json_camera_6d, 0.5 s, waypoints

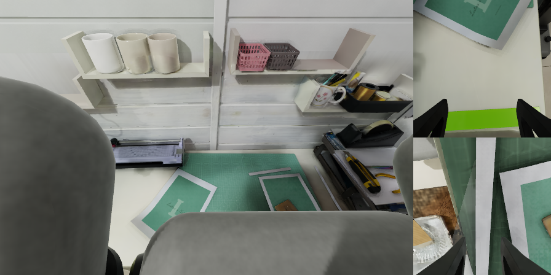R 319 364 509, -1 70 71, 15 -70 70, 29. L -372 102 438, 53 61 59, -2 71 -71, 60. Base. Camera 656, 0 -70 -71
{"right": {"position": [0.319, 0.364, 0.509], "rotation": [-0.989, -0.107, 0.098, 0.145, -0.703, 0.696], "gripper": 0.029}, "left": {"position": [-0.372, 0.102, 0.438], "rotation": [0.845, -0.369, -0.387, -0.016, 0.705, -0.709], "gripper": 0.060}, "base": [0.000, 0.000, 0.000]}

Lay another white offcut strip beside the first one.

{"right": {"position": [0.315, 0.374, 0.515], "rotation": [-0.986, -0.117, 0.115, 0.164, -0.701, 0.694], "gripper": 0.031}, "left": {"position": [-0.372, 0.103, 0.439], "rotation": [0.847, -0.365, -0.387, -0.012, 0.713, -0.701], "gripper": 0.060}, "base": [0.000, 0.000, 0.000]}
